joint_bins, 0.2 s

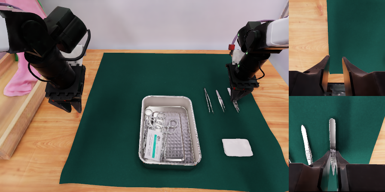R joints 0 116 78 -34 1 1, 407 -309 19, 29 -1 -96, -2 -100 0, 9. L joints -27 83 62 -49 -10 -25, 265 188 119, 36 0 -93, 0 -100 -1, 25. Camera -69 -10 494, 71 2 -70, 2 -100 -1

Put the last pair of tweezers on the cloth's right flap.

128 128 128 128 128 128 0 128 128 128 128 128 128 78
